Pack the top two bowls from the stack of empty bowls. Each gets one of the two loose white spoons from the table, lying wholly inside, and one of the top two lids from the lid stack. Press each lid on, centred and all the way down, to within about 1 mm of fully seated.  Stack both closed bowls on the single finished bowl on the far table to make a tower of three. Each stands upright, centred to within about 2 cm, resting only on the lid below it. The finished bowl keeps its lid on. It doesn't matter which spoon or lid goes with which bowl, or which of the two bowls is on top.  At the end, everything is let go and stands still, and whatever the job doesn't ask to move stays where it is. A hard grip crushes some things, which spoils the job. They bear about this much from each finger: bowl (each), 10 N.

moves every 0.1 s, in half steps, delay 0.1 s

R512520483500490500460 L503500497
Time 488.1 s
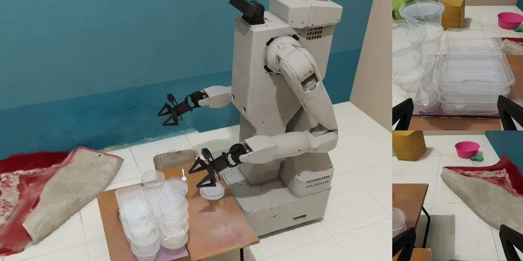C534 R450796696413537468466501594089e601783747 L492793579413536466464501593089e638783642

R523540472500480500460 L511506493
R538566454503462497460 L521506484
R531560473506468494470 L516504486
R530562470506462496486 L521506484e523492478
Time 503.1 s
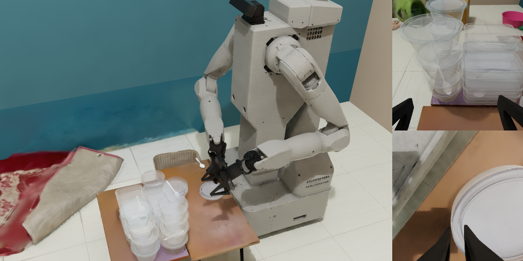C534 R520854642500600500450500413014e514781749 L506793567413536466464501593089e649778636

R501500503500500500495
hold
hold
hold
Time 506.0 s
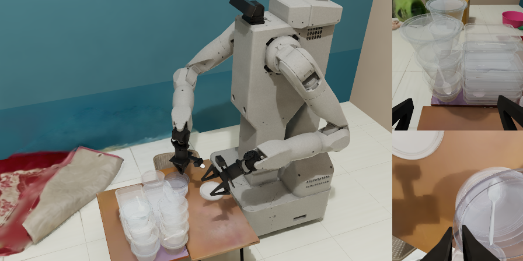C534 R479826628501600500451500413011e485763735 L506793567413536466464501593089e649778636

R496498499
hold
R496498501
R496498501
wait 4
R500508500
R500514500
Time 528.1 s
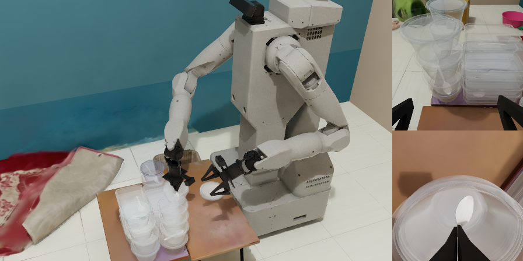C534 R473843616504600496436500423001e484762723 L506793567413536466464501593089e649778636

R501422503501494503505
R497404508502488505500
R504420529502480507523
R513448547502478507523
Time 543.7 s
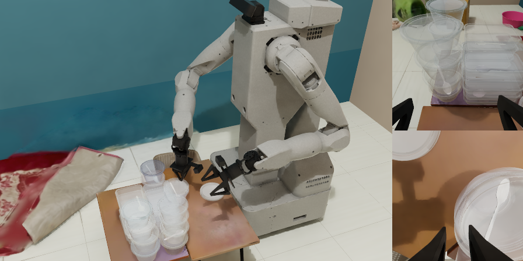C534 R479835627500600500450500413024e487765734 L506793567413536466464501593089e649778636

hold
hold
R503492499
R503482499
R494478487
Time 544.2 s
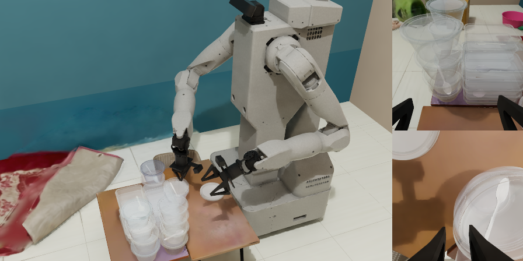C534 R479835627501600500450500413025e487765734 L506793567413536466464501593089e649778636

R487478472
R475484457
R471490445
R478498449e487486448
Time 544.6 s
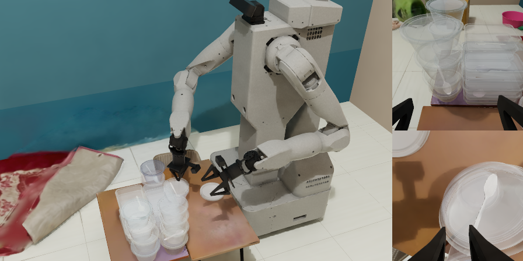C534 R475832623500600500450500413025e485764730 L506793567413536466464501593089e649778636

R485504460e489488460
R488506481
R497512497
R507516509
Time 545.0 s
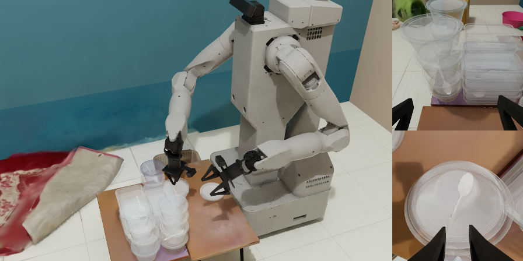C534 R471831616500600499449499414025e484762723 L506793567413536466464501593089e649778636

R510520512
R509520510
R508516507
R502514505
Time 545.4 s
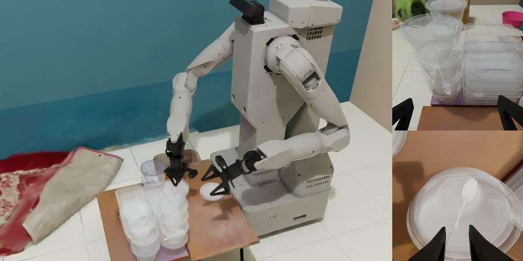C534 R473834617501600499450499413025e485763724 L506793567413536466464501593089e649778636

R501514503
R501516504
R501518503
R502502505
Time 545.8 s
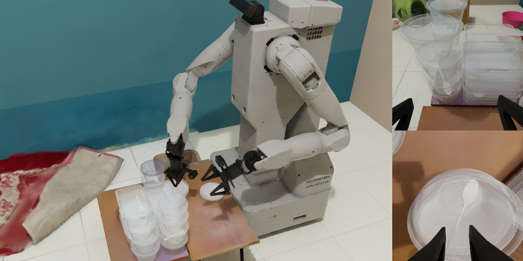C534 R473836617500600499450499413025e485764724 L506793567413536466464501593089e649778636

R504484506
R512474519
R518470532
R518478545
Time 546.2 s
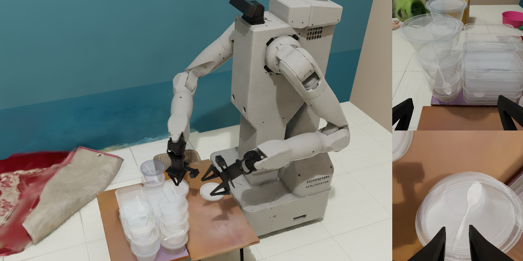C534 R475833618501600499450500413025e485763726 L506793567413536466464501593089e649778636

R518490551e489486549
R515504540e491490535
R510510525
R499510508
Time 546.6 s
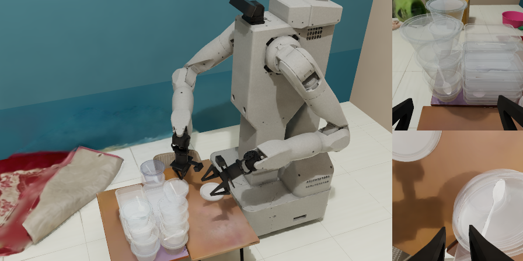C534 R479833627501600501451501413025e483762734 L506793567413536466464501593089e649778636

R497510501
R500510500
R500508500
R502506501
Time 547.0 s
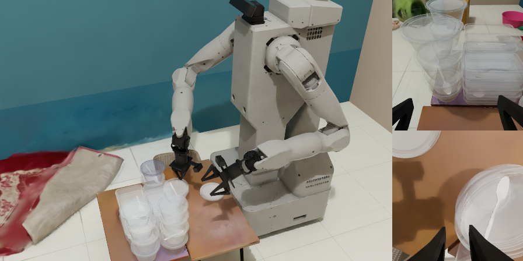C534 R478834628500600500450500413025e483762735 L506793567413536466464501593089e649778636

R502504501
hold
hold
hold
hold
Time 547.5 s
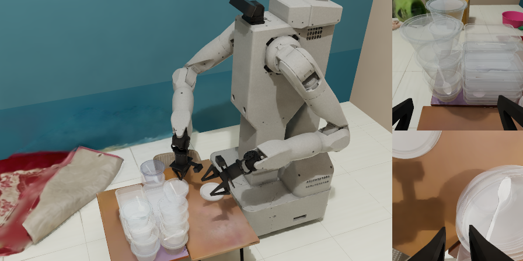C534 R479835628500600500450501413025e484762735 L506793567413536466464501593089e649778636

hold
R501504496
R502506494
R505510493
R505510493
R504510495
R503510499
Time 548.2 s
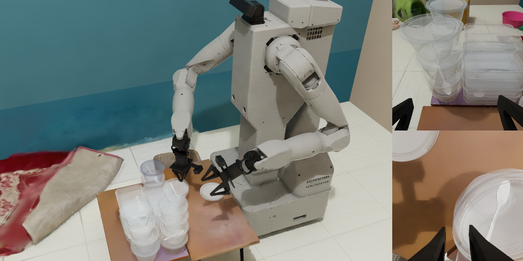C534 R479836627501600500450500413025e484763734 L506793567413536466464501593089e649778636

R500504500499498502495
R498498499499498502495
R497496501502500501495
R499498502502500501495
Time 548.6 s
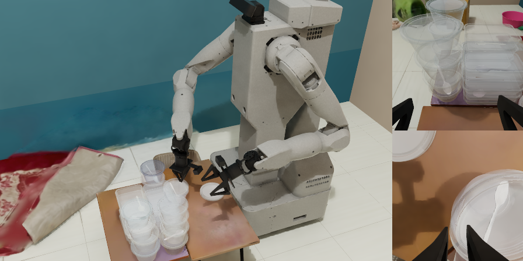C534 R478836626500600499450499413019e485763733 L506793567413536466464501593089e649778636

R500498500500500500495
R501500503500500500495
R501500503500500500495
R499498502500500500495
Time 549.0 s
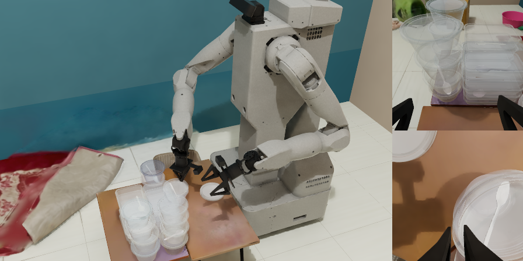C534 R479836626500600500450500413013e485763733 L506793567413536466464501593089e649778636

hold
hold
hold
R497490501500500500495
R495482502500500500508
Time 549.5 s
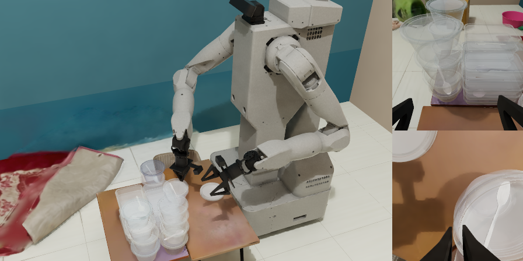C534 R479836626500600500450500413011e484763733 L506793567413536466464501593089e649778636

R498458506
R501440509
R497416508
R495402502
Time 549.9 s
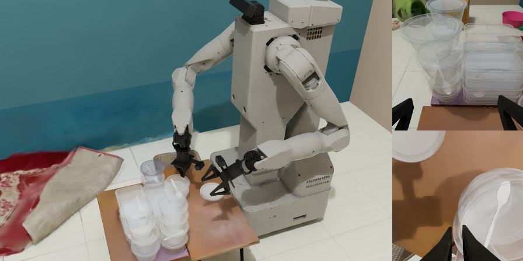C534 R481829628501600500451501413011e482760735 L506793567413536466464501593089e649778636

R487386502
R480378503e444430507
R455394524e444422526
R424404540
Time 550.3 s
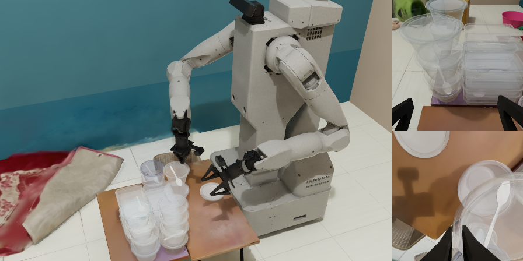C534 R479809628502600499451500413011e475752737 L506793567413536466464501593089e649778636

R402438560
R396466569
R407486568e481446559
R415494563e482446551
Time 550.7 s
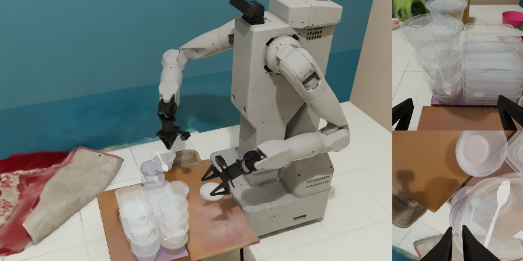C534 R463797638500600499451499413011e469741746 L506793567413536466464501593089e649778636

R428494546
R438492531
R469508516
R491520507
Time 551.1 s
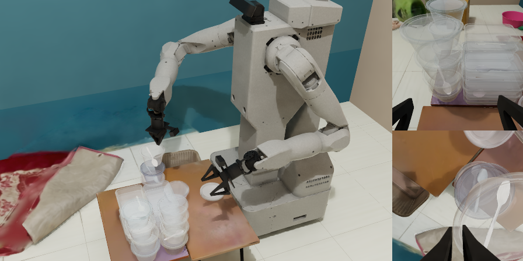C534 R451797646500600500451500413011e467735753 L506793567413536466464501593089e649778636

R499520502e494490498
R501520503e492486497
R499512502
R491498497
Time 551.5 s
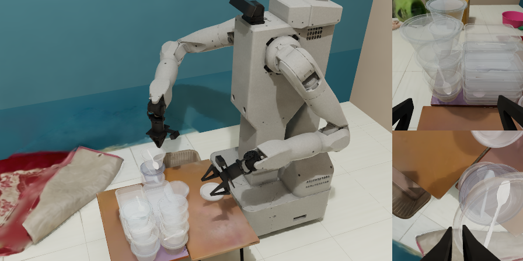C534 R452803648501600501452502413011e467735754 L506793567413536466464501593089e649778636

R491494495
R496498499
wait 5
R497510497
R498522493
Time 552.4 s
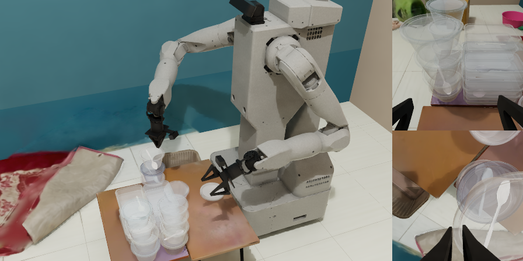C534 R451803648500600500451501413011e467735754 L506793567413536466464501593089e649778636

R501526496
R508520496
R507514498
R503512499
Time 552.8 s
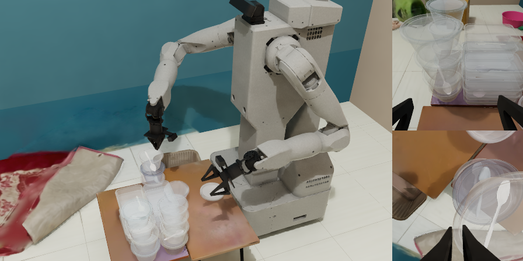C534 R450805647500600500450500414011e467735753 L506793567413536466464501593089e649778636

R503508499500498500514
R504506499500498500514
R504504499502498501510
R504504499
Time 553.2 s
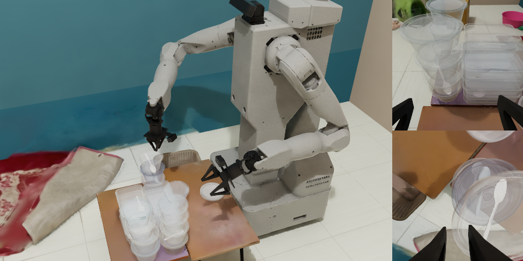C534 R449806647500600499450499413024e467736753 L506793567413536466464501593089e649778636

R507504498
R504502499
hold
R502478501
R502456501
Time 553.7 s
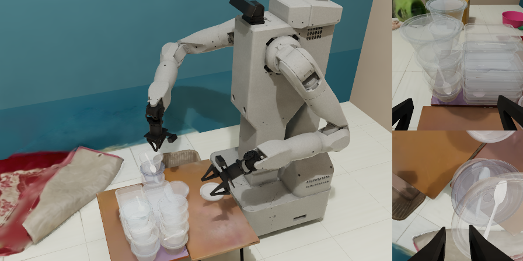C534 R450806647500600500450500413025e467735753 L506793567413536466464501593089e649778636

R510440521498500499536
R517430540498500499536e492454550
R519446564500502500523e499454568
R513460569
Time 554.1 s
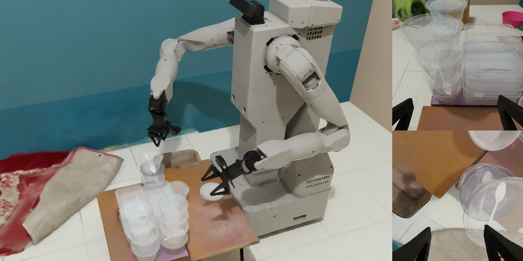C534 R454796650500600499452499412058e467731757 L506793567413536466464501593089e649778636

R517480557
R519490547
R511496528
R506498513
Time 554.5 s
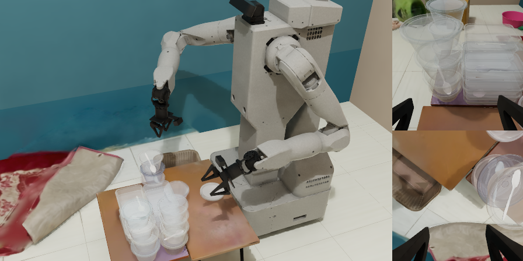C534 R456791659499600499451499413060e468727767 L506793567413536466464501593089e649778636

R502500505
R503502503
R503502503
R503500503
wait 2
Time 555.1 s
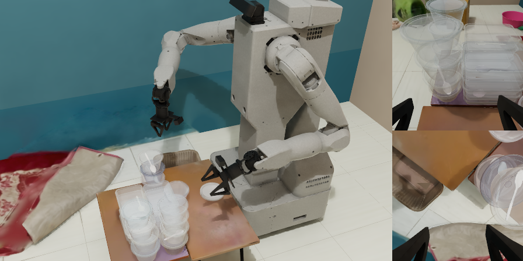C534 R456791660499600499451499413060e468726768 L506793567413536466464501593089e649778636

hold
hold
hold
hold
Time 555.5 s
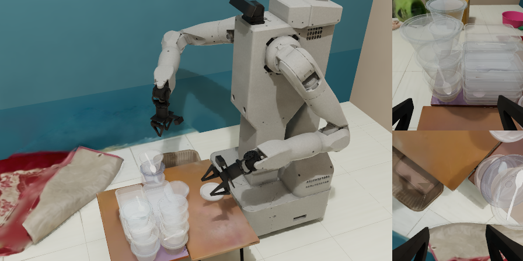C534 R456791660499600499451499413060e468726768 L506793567413536466464501593089e649778636

hold
hold
hold
hold
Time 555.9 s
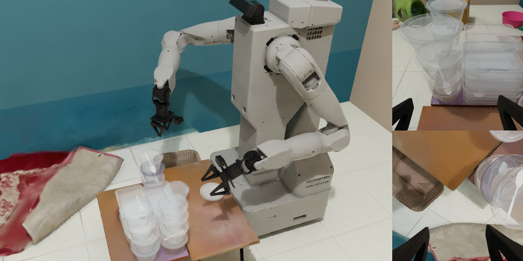C534 R456791660499600499451499413060e468726768 L506793567413536466464501593089e649778636

hold
hold
hold
hold
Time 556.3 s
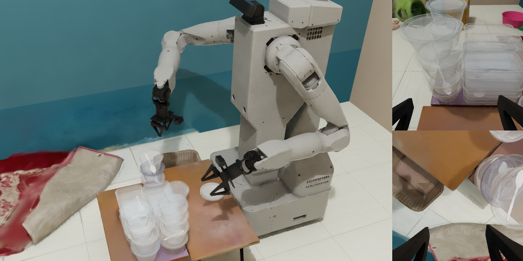C534 R456791660499600499451499413060e468726768 L506793567413536466464501593089e649778636

done
